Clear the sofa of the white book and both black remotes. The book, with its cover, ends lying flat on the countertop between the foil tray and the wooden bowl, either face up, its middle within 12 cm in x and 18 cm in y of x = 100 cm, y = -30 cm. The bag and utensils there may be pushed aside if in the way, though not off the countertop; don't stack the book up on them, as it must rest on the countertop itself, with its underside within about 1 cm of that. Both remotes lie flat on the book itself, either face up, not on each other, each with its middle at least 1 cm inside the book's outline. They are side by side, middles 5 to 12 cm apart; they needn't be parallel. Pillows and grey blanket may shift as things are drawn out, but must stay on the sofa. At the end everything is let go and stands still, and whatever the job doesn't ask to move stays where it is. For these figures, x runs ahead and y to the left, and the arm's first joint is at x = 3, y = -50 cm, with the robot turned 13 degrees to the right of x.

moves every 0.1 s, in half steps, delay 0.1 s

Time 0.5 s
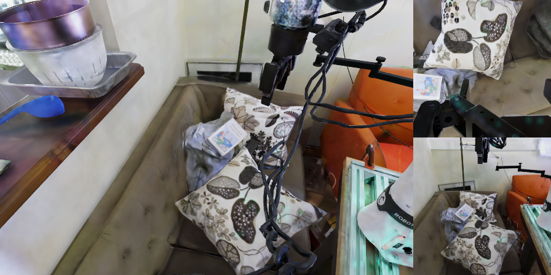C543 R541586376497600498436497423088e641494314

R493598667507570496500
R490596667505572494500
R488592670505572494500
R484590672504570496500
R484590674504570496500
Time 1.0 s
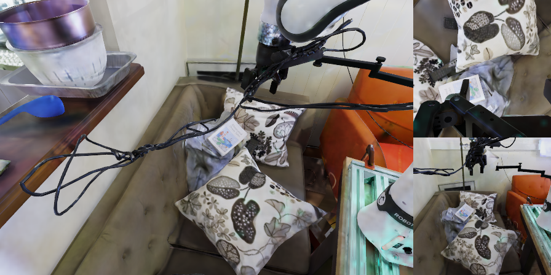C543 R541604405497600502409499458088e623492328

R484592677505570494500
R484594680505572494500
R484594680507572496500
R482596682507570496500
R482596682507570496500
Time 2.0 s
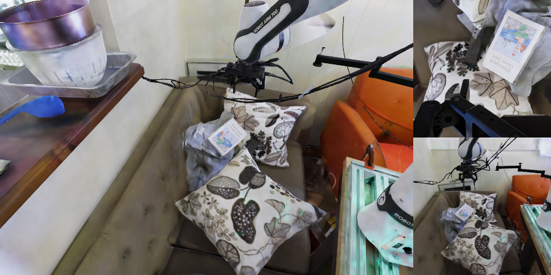C543 R540639463505600508409501542088e589514368

R480628658501560499500
R481638648501554499500
R485650621501540499500
R486660599500528500500
R488648571500516500500
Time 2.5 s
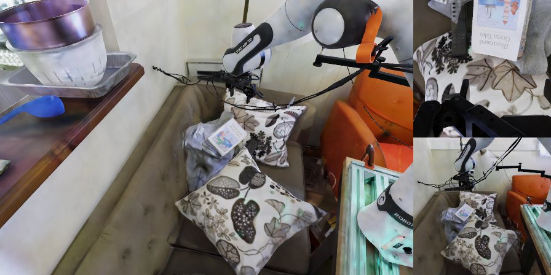C543 R540664485508599507426501567088e580539385

R487632557500510500500
R486598544500506503500
R484570537
R484536529
R484512523
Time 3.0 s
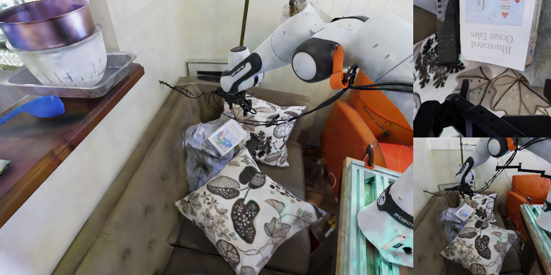C543 R541684490509599507428502569088e578559391

R485498519
R486494512
R489494509
R492498506
R494500503
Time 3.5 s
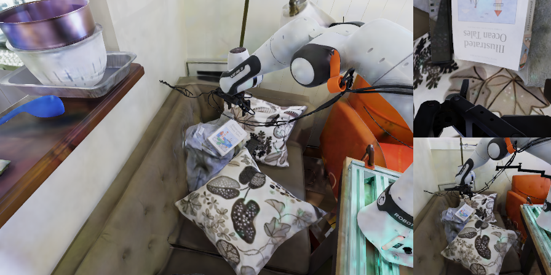C543 R539684492508599508428500569088e579562392

R497500503
hold
hold
hold
hold
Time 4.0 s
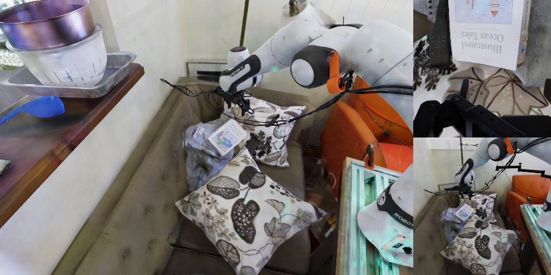C543 R539684493507600507429500570088e579564393

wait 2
R499520499
R497540500
R494570503
R493594507
R493594510
R496584513
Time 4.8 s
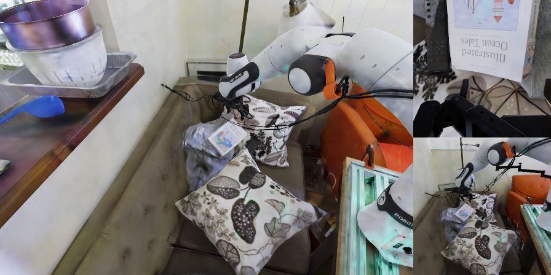C543 R539695492508600506429501570088e579571393

R496566516
R495554517
R495544517
R496542516
R496530513
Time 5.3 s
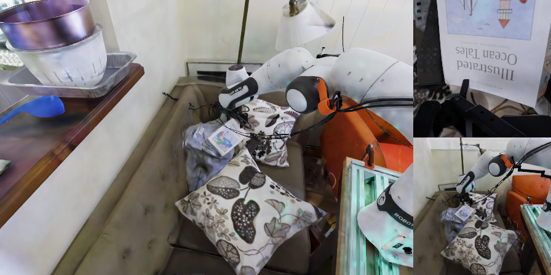C543 R539706493508600506429501570088e581585393

R496518510
R495506509
R493500507
R495496506
R497498506
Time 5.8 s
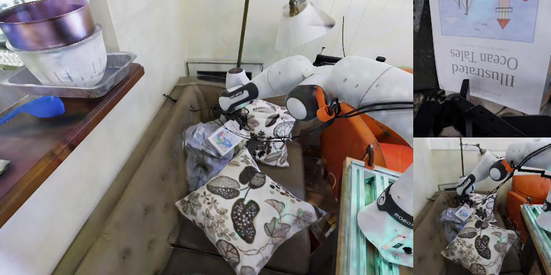C543 R538708494507600507429500570088e583590393

hold
hold
hold
hold
hold
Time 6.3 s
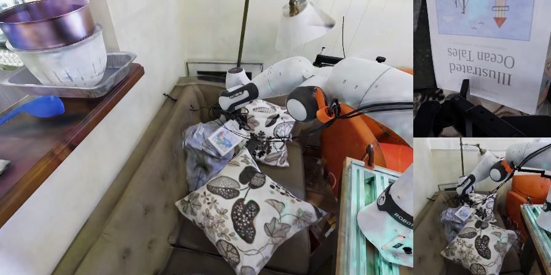C543 R539708494507600507429500570088e583590393

hold
hold
R503494497499500499482
R504492496499500499482
R501490496499500499470
R499494499500500500479
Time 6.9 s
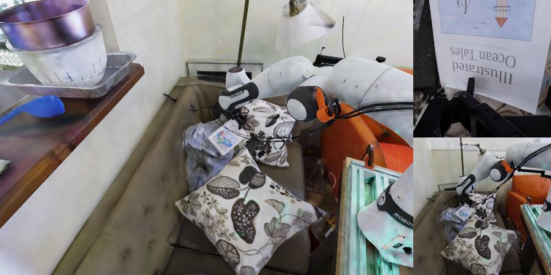C543 R539706494508600506429501571068e583590393

R498494496501498501465
R500490494501498501469
R500482492501498501470
R501470487501498501472
R504462482501498501473
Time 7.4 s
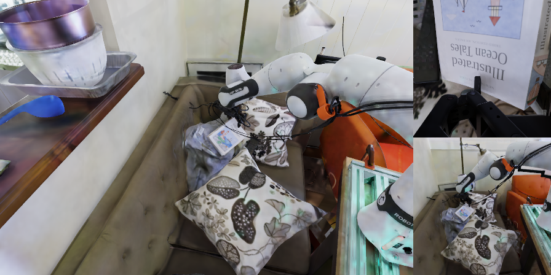C543 R539703494508600505429502571059e582586394

R506458476501498501477
R510456469501498501481
R517454458501496501485
R525456450500496500489
R532458443500496500492
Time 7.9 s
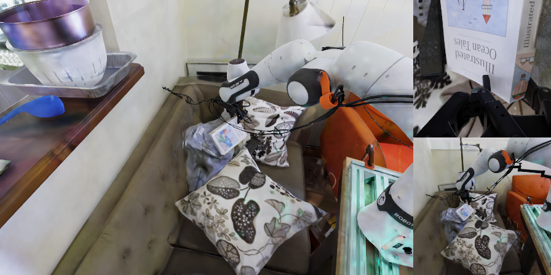C543 R540696493507600507430500571040e580574394

R539462435500496500494
R546466428
R547472424
R549478417496496499500
R544482412494496497507
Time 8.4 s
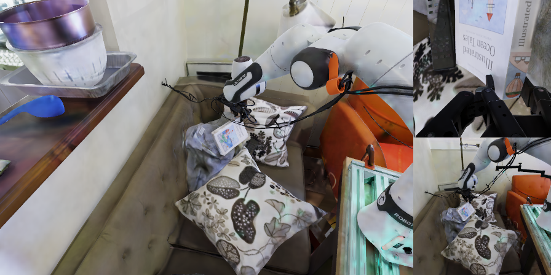C543 R544692489506599509430498571036e579563392

R538484407494496497507
R523490403494496497508
R509492404
R493492405
R485492408
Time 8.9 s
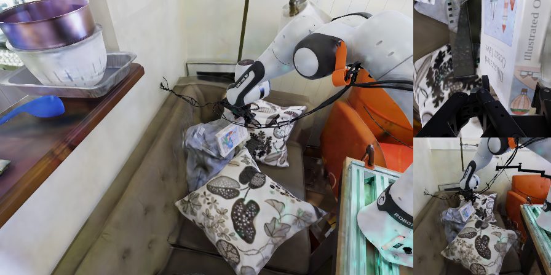C543 R546693478507600506429501571045e577555390

R478492416
R477490423
R483488437
R490486449
R502482463
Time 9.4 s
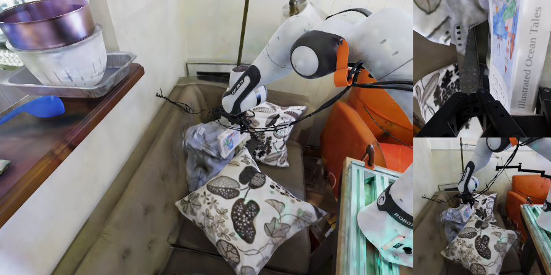C543 R539695468507600505428501570045e574552386

R509482473
R514482477503500500460
R514482480503500500460
R515482478503500500460
R515482478503500500467
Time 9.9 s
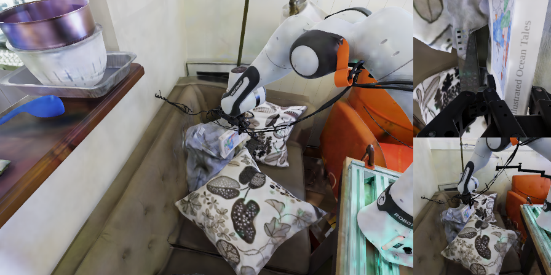C543 R538695468506600506428500570023e573551385

R515486476501500499476
R518492475500502497477
R518498478497502497477
R515504484
R510506493
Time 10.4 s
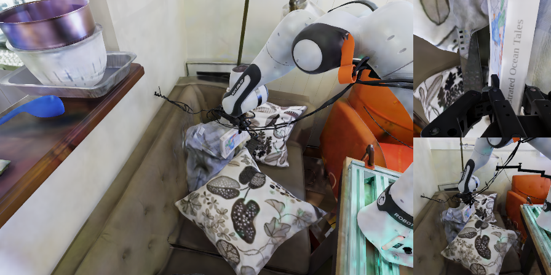C543 R540692465507600507429500570023e573548384

R504506501
R499504504
R497502506
R495502506
R495502506
R495502506
R495502506
R495502506
R496502504
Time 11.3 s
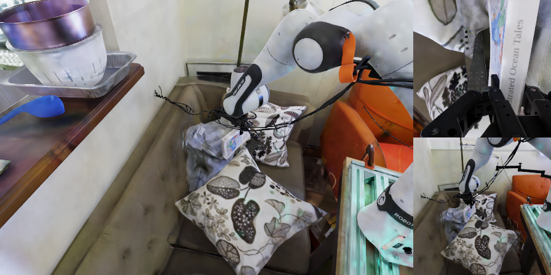C543 R541692465507600506429501570023e573547383

R497504503
R499506501
R500506500
R500506500
R500506500
R500504500
hold
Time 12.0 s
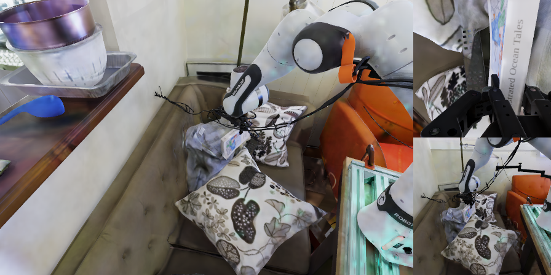C543 R540693465507600507429500570023e573547383

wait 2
R499482499
R497464497
R496418493
R494376489
R491330475499494499490
R490302461500488497490
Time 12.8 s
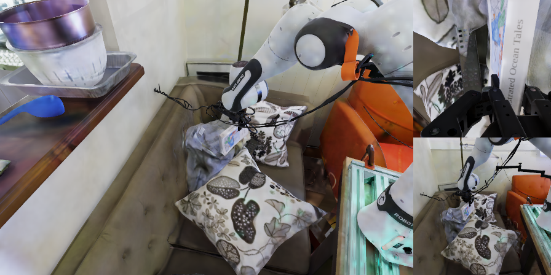C543 R537683468506600507429499571023e574541381

R484298430503470494490
R480304404507452493490
R474328379508432491490
R469350364510418490490
R466366355511408491490
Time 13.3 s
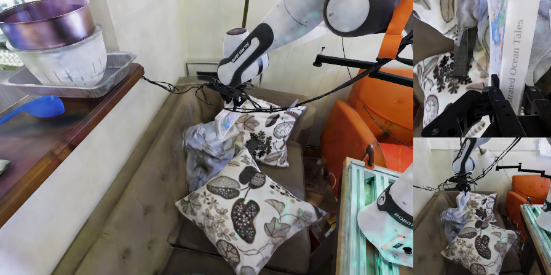C543 R526650458504599513413497549023e579521368

R465374357514404491490
R462376360514400494490
R459376362515400495490
R457376365517398497490
R452376367518398495490
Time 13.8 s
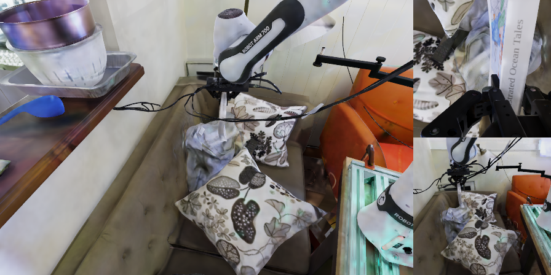C543 R512626435497597522401500487023e589504351

R451378366520400494490
R447380364521400495490
R442384363524400492490
R441386362525400491490
R440390363528402491490
